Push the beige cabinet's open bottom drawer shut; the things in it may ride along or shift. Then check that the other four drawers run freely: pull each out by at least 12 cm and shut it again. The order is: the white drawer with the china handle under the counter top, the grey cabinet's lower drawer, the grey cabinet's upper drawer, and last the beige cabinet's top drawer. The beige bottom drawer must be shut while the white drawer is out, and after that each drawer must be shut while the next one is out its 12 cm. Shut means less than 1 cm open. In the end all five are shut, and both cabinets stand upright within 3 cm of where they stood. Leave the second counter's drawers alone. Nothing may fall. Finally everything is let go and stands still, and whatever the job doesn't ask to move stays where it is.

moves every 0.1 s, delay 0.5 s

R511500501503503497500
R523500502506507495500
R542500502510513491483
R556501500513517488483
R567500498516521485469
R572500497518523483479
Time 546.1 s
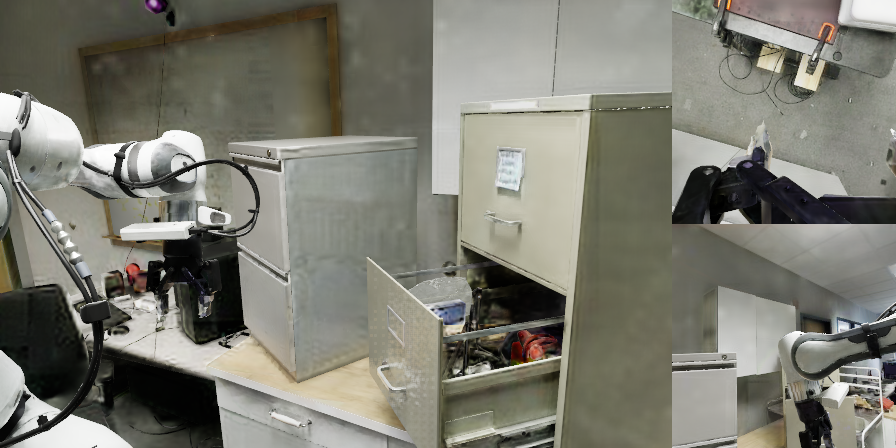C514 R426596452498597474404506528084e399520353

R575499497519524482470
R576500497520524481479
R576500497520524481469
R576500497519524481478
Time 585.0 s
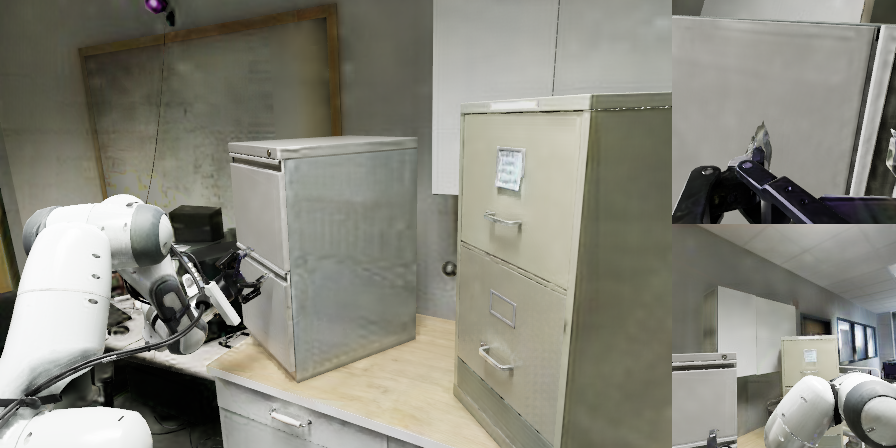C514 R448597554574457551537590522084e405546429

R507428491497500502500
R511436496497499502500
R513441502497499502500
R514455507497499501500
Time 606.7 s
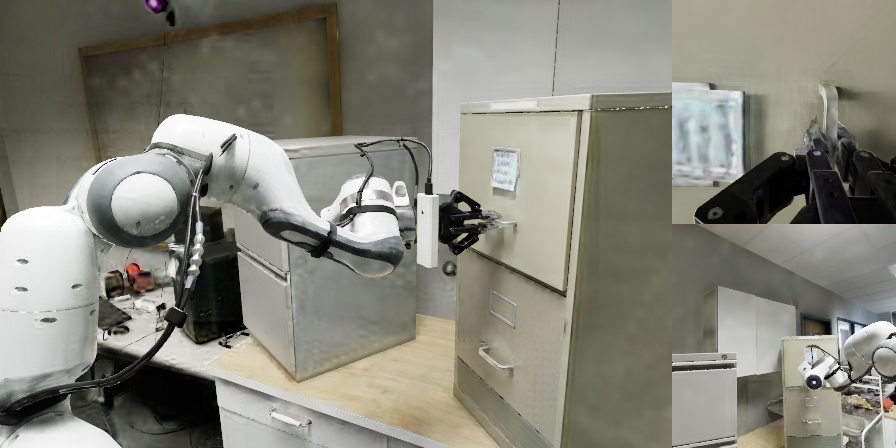C514 R581558473599501511499600500011e434526393

R440497484
R450497487
R462497490
R470497492
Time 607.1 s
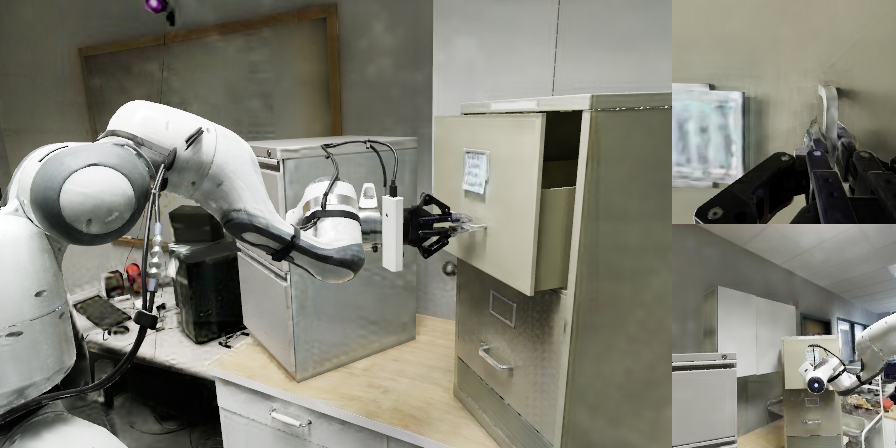C514 R563558468599502511498600500011e425521380

R475497494
R478497494
R479497495
R479497495
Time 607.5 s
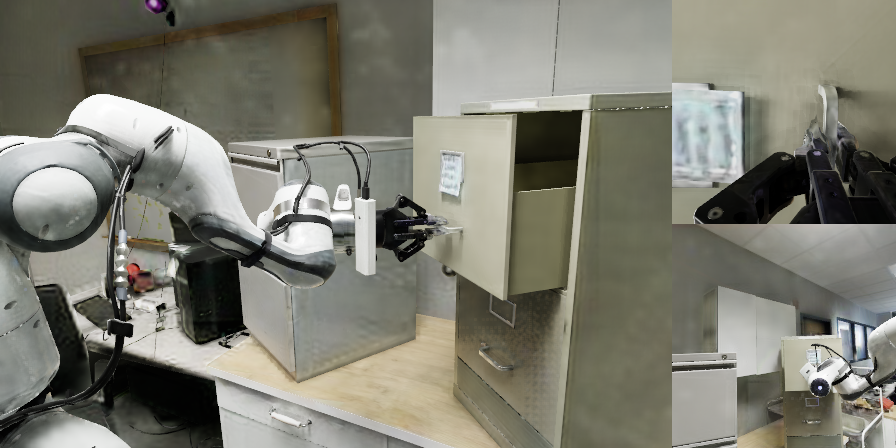C514 R553558466599502512498600500011e420519372

R479497495
R479497495
R492497499
R506497502
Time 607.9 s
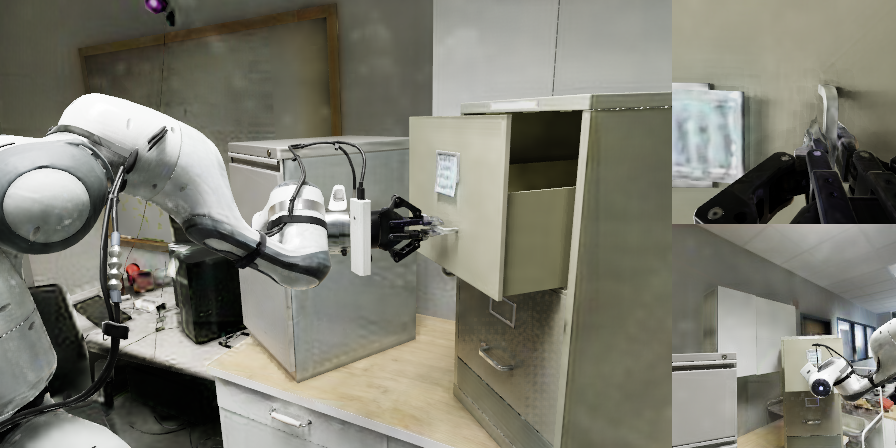C514 R552558465599502512498600500010e420519372

R519497506
R531497510
R547497514
R560496518
R569496520500500497490
R573496521500500496490
R568496520500500496490
R560497518500500496490
R549497514500501496490
R539497512501501497490
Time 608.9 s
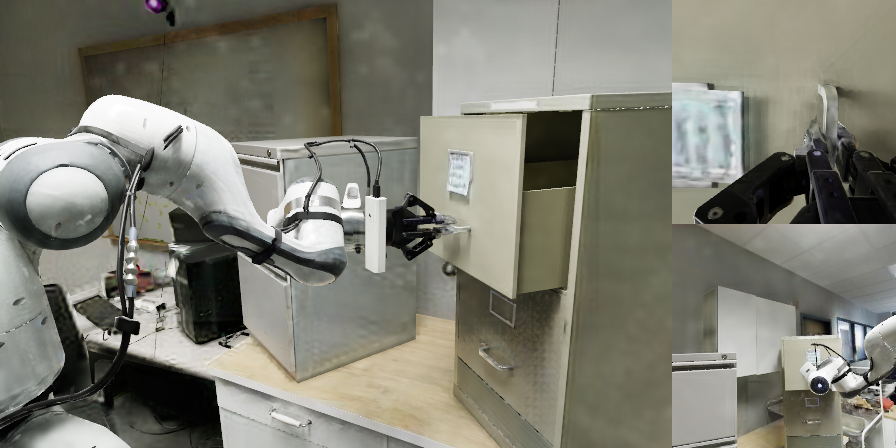C514 R560558468599503512497600500011e423520377

R530497509
R524497508
R520497506
R517497505
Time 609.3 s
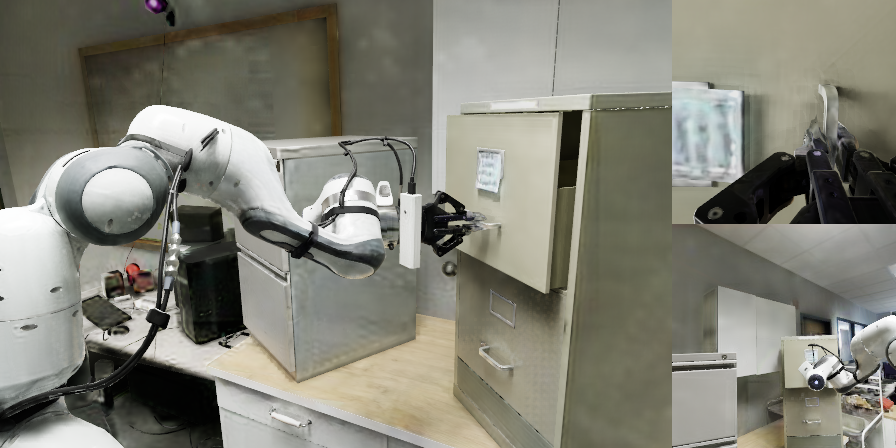C514 R577558472599502512498600499011e431524389

R515497505
R515497505
R514497505
R514497505
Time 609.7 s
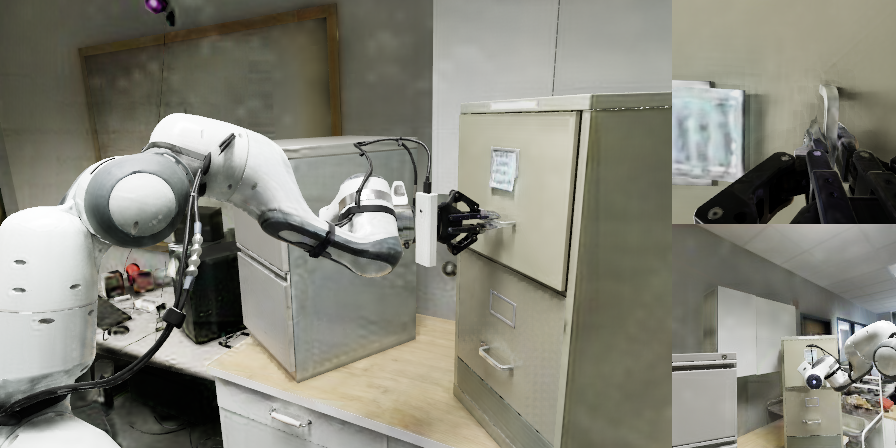C514 R582558474599502512499600499011e435527394

R514497505
R513497505
R513497504
R513497504
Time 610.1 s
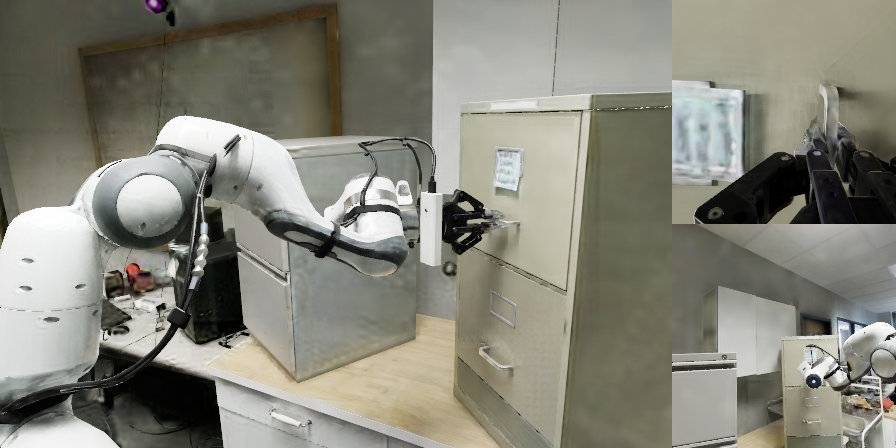C514 R585558474599501512499600499011e437528395

R513497504
R513497504
R513497504
R513497504
R513497504
R513497504
R505499501501499498540
R497500498501499498540
R491500496501499498539
R484501494501500499530
R471502490501500499539
